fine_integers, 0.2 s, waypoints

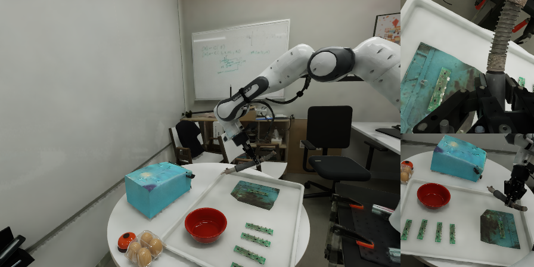R 523 -121 190, -64 13 -75, -27 88 39, 24. Camera 302 740 590, 50 -82 -27, -86 -51 -5
52271,-12120,18972,5238,-24059,-3745,2449

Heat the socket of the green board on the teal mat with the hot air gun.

57355,-11541,18437,7565,-25451,-3369,2
